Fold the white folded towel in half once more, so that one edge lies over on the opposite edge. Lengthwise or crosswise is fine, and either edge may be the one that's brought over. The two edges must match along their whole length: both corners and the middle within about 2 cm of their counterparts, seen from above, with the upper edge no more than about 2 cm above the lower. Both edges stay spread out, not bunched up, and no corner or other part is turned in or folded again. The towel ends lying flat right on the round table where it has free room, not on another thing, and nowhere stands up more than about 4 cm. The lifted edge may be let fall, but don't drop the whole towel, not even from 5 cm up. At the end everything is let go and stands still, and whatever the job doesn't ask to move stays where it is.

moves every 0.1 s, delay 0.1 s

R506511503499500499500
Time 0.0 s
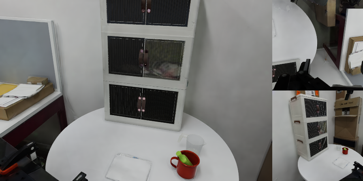C523 R420486382481595523407475525088e404440251

R512522505
R523539510497500498492
R532552514496500496492
R539563516496500496489
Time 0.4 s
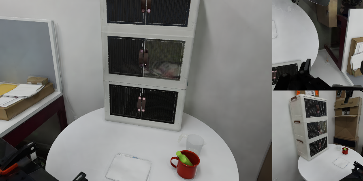C523 R423492383482596522407476526083e405439253

R542568517495500496500
R543570517495500496491
R543570517495500496495
R541570517496499496491
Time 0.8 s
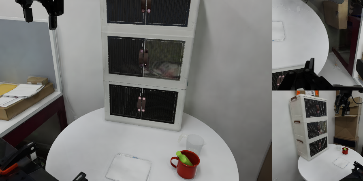C523 R434512388486597517406481529073e407432263

R541570517496499496500
R540571516496499496492
R539572516496499496500
R538573516495499496493
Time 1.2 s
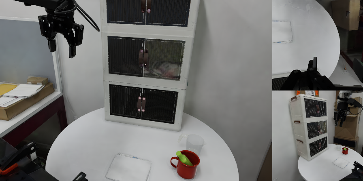C523 R444533392489599513406486530063e412426279

R537574516495499496500
R536576515496499497493
R535576516496499497500
R535576517496499497493
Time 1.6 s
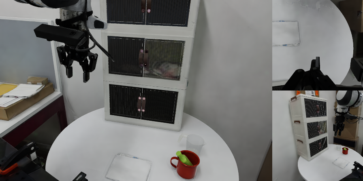C523 R453554395493599510406490531056e421423300

R534576518496499497500
R533578519496498497495
R532579518496498497500
R532580518497499498495
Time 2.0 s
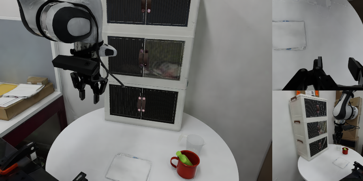C523 R461576398496600506405494532049e431428323

R531581518497499498500
R530582518497499498494
R529583518498499498500
R526578517498499498500
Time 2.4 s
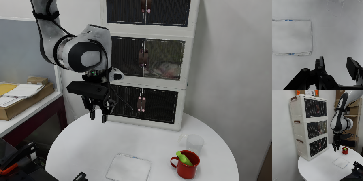C523 R468599401498600502405497532044e440440343

R525572516
R522558515
R519545514500499498500
R514527511
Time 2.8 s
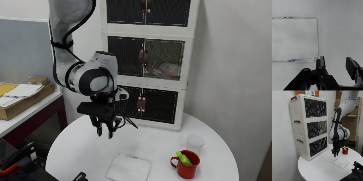C523 R473619403499600499405499532042e448455357

R510513509
R508504507
R507499506
R506497504
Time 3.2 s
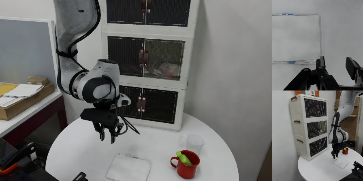C523 R474624405500600499405500532042e450461361

R505498502
R503499501
hold
hold
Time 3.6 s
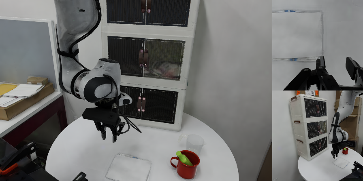C523 R476624406500600500405500531042e450461361

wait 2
R504512498500501500500
R509524496500502500500
R513537494500503501500
R515546494500503501500
R513540497
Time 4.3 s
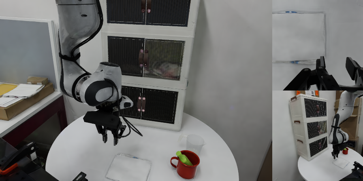C523 R478629404501600499405501532042e451465362

R509538500
R505534504
R503529505
R501526505
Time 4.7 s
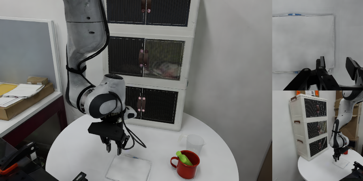C523 R481639402501600498406502533042e455474365

R500523505
R499520505
R498517505502502502500
R498514505
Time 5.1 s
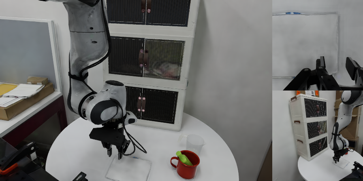C523 R482645402501600498406502533042e457479367

R498512504
R498512504
R497513504
R497511504
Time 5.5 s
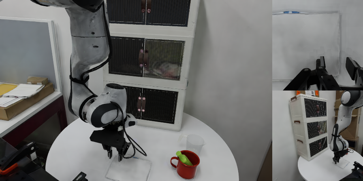C523 R482647403501600498406502534042e458482367

R497509503
R497506503
R497504503
R497503503
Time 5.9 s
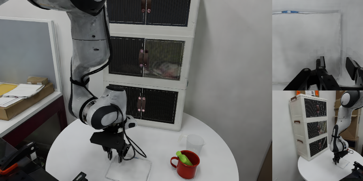C523 R482649403501600498406502534042e458484367

R497503503
R497503502
R499502501
hold
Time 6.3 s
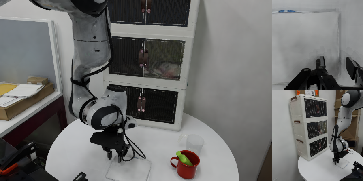C523 R482650403500600500406500535042e459484367

hold
hold
hold
R499500500500499499460
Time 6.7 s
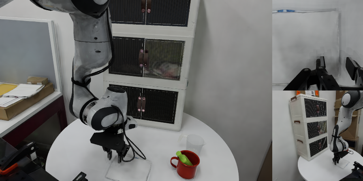C523 R482650403499600500406499535042e460485367

R500500500500499499460
R500500499500500500461
R499500499499500500471
R499499499499500500481
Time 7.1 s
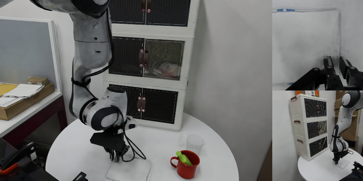C523 R482650404500600500406500535014e460485367

R499499499499500500492
R500499499499500500493
R500499499499500500493
R501499499499500500493
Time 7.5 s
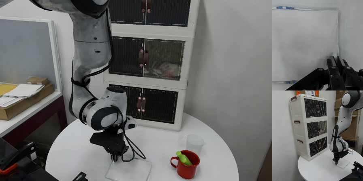C523 R481650404500600500406500534008e460485367

hold
R501499498
hold
hold
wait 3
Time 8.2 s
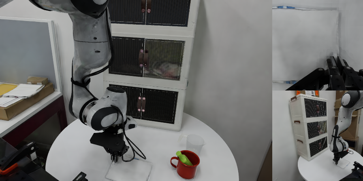C523 R481650403500600500406500534008e459485367

hold
R501491501501502500493
R501483500501503501493
R503473499501504502493
R504466496501504504493
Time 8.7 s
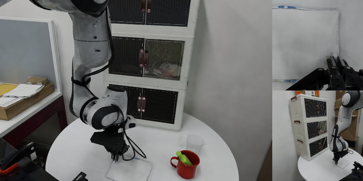C523 R482649404500600500406500535008e460483366

R508460491502503506493
R510458488503503508493
R511460487504501510493
R512463486505499510493
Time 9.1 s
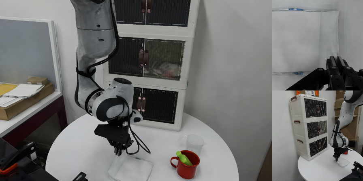C523 R486640404496600501408496539008e463476362

R507473489504498508493
R501482492503498505493
R494490495502498503493
R490495499502497501493
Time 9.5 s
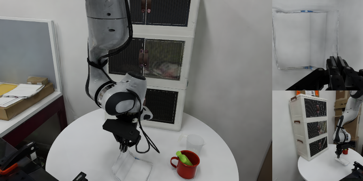C523 R491633401489599503409488540008e469471354

R490497499502497501493
R493496499502498501493
R497496499
R501496499
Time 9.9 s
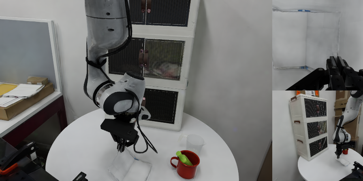C523 R488633401487599504409487538008e469470353

R502497499
R502498499
hold
hold
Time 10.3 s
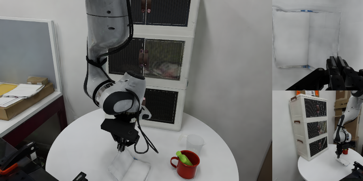C523 R488632400487599505408486538008e470469352

R499501502
R500501501
hold
hold
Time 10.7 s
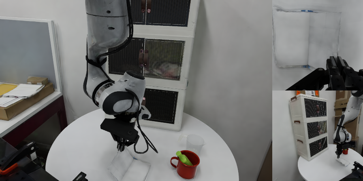C523 R488632400487599505408486537008e470469352

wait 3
R509496496501502502493
R517491492502505505493
R528487486504506509493
R536484482506505513493
R530487486505503512493
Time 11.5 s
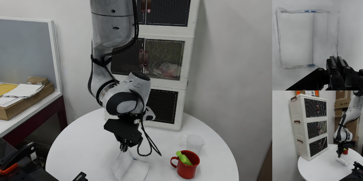C523 R493630398484598508410483541008e474468347

R532494487506502512493
R531502489506501513493
R521506496505500511493
R524516497506500512493
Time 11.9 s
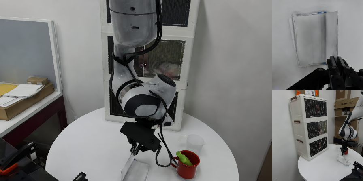C523 R503627390475596512413472541008e483469335

R526524497506501512493
R528529497507501512493
R530531497507501511493
R522526501506501509493
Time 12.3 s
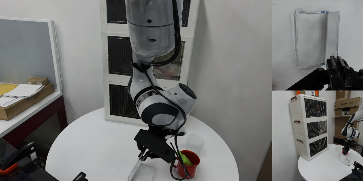C523 R511631386466593515416463540008e489475329

R519523503505501508493
R515520505504501507493
R513516507504500506493
R512515505504500505493
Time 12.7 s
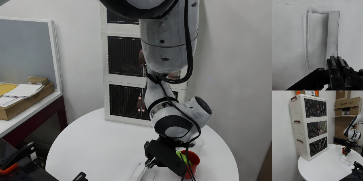C523 R517636384461590518419457539008e493482325

R511514504503500504493
R510514503502501503493
R509512502502501503493
R508512502
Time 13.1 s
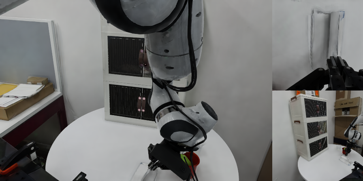C523 R520639383460589520420455539008e494486324

R508512500
R508513500
R507512499
R505510500
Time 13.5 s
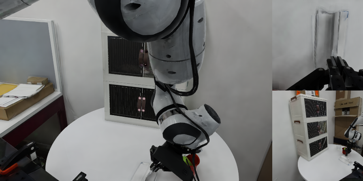C523 R522640383459589521420455539008e495489324

R503508501
R502507501
R501506501
R501506501
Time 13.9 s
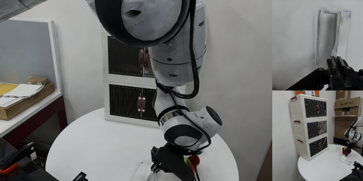C523 R522641383459589521420454539008e495490324

R501505501
R500503501
hold
hold
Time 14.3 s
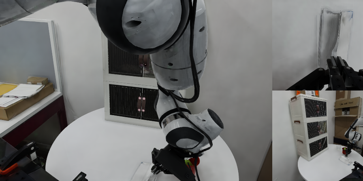C523 R523643383458588521421453538007e496492324

R500498501
R500498500
hold
hold
